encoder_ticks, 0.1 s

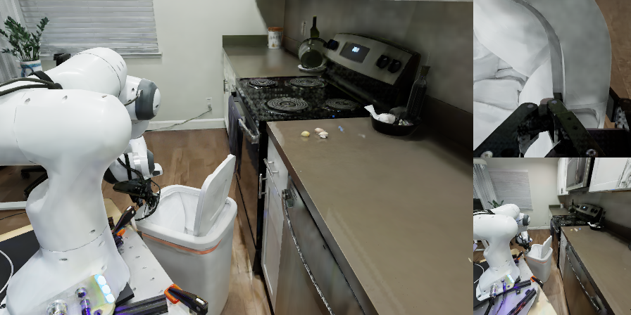R joints 52 84 9 -74 -23 156 42, 309 551 -361, 0 0 -100, -54 84 -1, 43. Camera -30 -498 445, 55 69 -47, 78 -62 0
2639,2999,2148,1206,1788,3825,2521,43

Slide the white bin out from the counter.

2686,2943,2138,1098,1768,3876,2549,3
